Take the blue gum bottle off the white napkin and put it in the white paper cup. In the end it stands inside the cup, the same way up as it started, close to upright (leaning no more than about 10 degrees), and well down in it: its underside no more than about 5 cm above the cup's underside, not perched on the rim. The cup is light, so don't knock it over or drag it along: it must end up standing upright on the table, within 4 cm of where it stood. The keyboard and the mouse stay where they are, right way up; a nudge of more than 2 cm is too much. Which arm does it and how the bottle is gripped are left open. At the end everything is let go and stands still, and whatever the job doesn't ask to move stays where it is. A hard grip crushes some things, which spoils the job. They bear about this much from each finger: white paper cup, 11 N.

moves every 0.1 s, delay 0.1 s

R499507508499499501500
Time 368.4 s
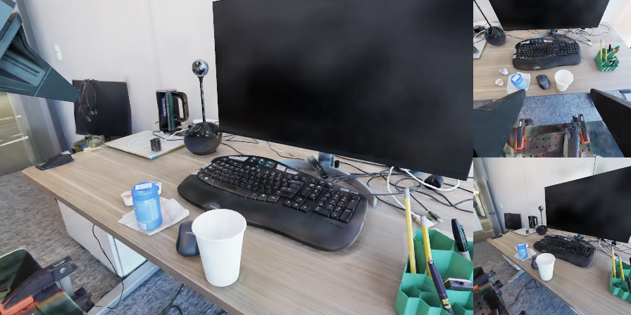C522 R454510321552562559574500433087

R498514516498497501500
R496525527496495502500
R495530535495494503500
R494536540494493503500
R493537542495493503500
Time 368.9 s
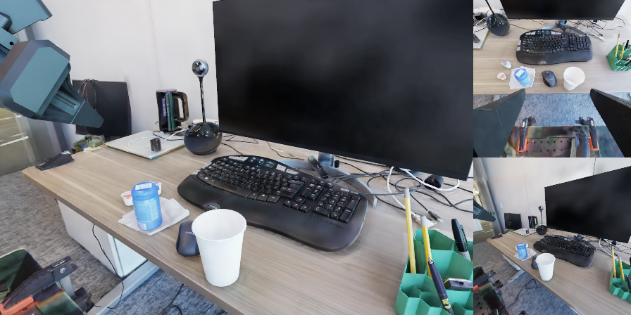C522 R452521333546567558579499439087

R493538543494493504500
R493538543494492504500
R495537543494492503500
R495537543494492503500
R494537543494492504500
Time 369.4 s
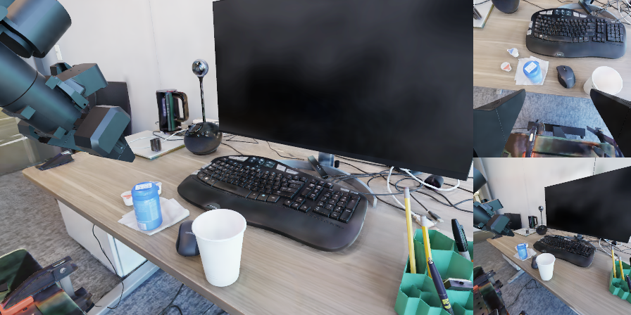C522 R449542356533577555587498450087

R493537543495493504500
R494534540495493503500
R495531538495493503500
R496524529497496502500
R497517520
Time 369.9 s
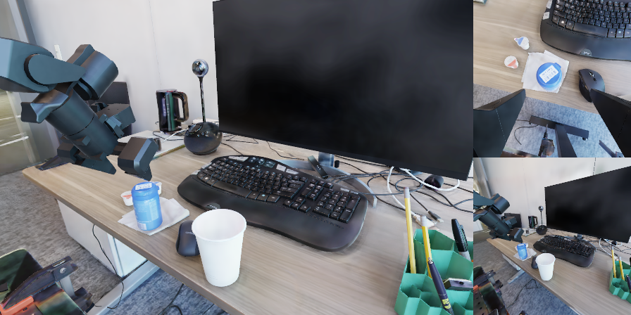C522 R446559374522584551592500461087

R499508510
R500502504
hold
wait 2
R503508506
R504518512501499500500
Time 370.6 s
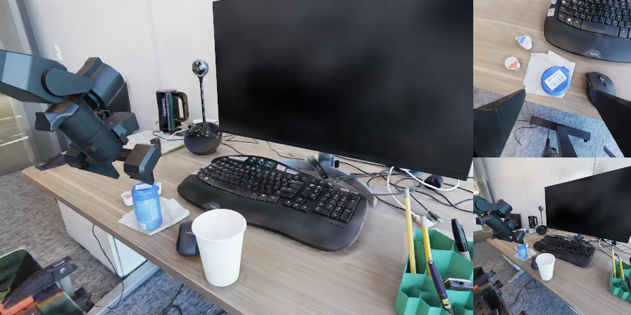C522 R446562377522583551592500461087

R505524515
R504525516
R503518513500500500489
R502511508500500500489
R501504504500500500468
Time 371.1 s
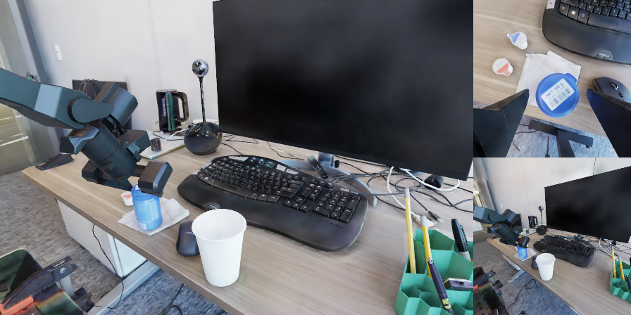C522 R448573383522583551592500461073

R501501502500500500472
R501499501500500500481
R500500500500499500495
R500500500500500500495
R500500500500500500495
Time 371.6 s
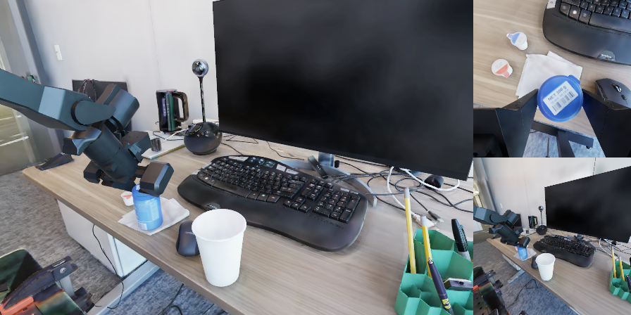C522 R448573384522583551592500461051

R500500500500500500505
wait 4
R500488500500501500500
R500476500500503500500
R501459500501506500500
R502447499501508500500
R509442493500509499500
R517443486500510499500
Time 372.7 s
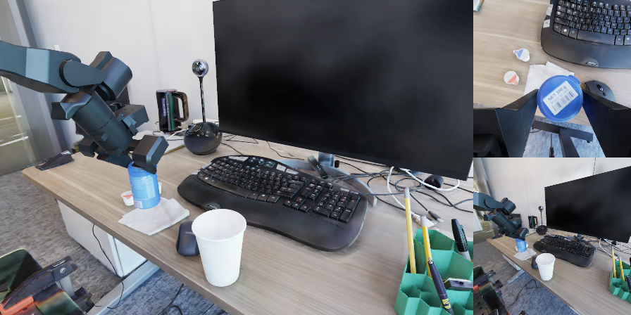C522 R449556384526583549589500454051

R530458474500510500500
R540470467501509500500
R545487462500509500500
R546498461500509500500
R546503460500509500500
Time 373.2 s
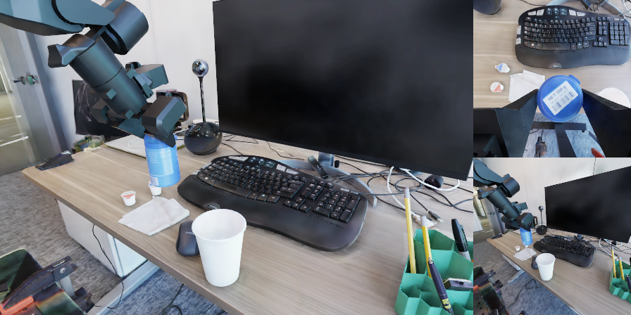C522 R466540369534583544580499439051

R548503460500509500500
R545502462500508500500
R541502465500508500500
R531502474500505500500
R522501482500503500500
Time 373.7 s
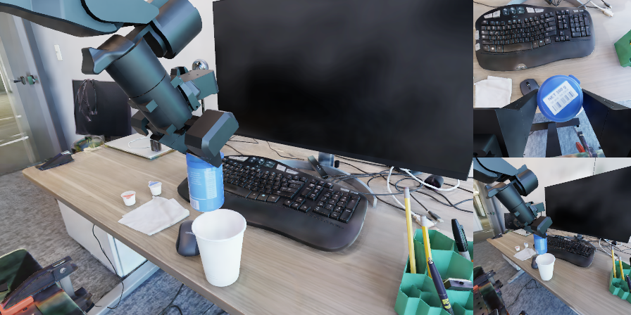C522 R488542350540583538570499428051

R511501492
R503500498
hold
hold
hold
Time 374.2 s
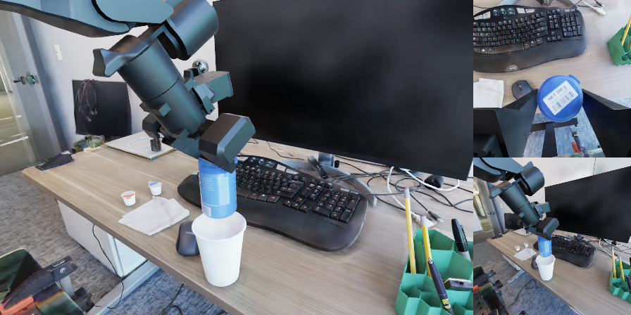C522 R492542347540583537569499427051

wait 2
R500511500
R500522499
R500533499
R500538499
R500538499
